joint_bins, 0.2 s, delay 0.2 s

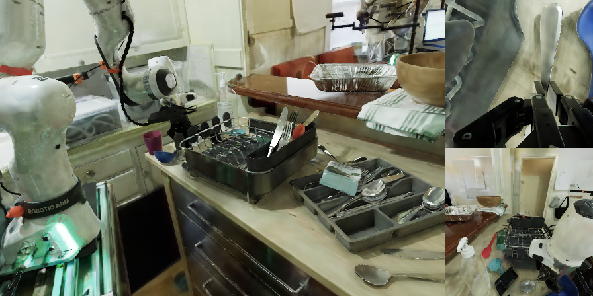R joints 50 23 -10 -135 -16 157 8, 399 316 34, 12 -12 -99, -73 66 -17, 9. Camera 182 -657 484, 31 85 -43, 92 -39 -10

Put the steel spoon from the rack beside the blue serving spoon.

128 128 128 128 128 129 128 0
